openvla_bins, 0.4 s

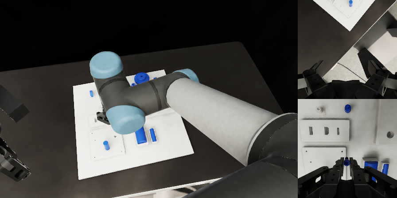R -97 82 783, 1 56 83, 97 -19 12, 12. L -273 120 464, 0 55 84, 79 51 -33, 85. Camera 756, -1 -57 -82

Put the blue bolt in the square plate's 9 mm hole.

125 127 130 128 128 128 0 128 128 128 128 128 128 255
